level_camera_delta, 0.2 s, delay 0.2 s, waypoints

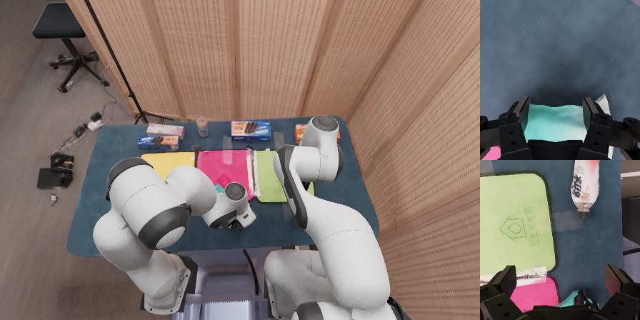R 228 889 414, -1 100 -3, -7 -3 -100, 85. L -3 1160 340, 2 100 1, -78 2 -62, 51. Camera 1189, 1 88 48, 100 -1 0

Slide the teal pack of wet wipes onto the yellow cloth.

L460500560499488503501
